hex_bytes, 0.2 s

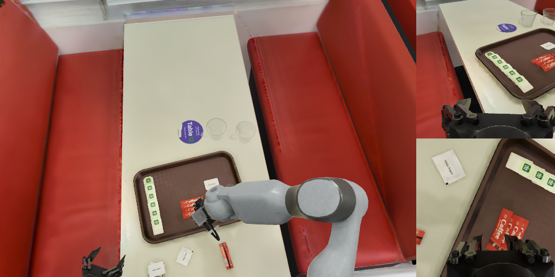R -46 1239 390, -23 96 18, -62 -28 73, 39. L -334 1183 244, 23 59 78, 96 1 -29, 89. Camera 1308, -1 87 50, 100 1 0

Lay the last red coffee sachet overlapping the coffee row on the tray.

80972B79E87D7F16478C9800800800800800800000
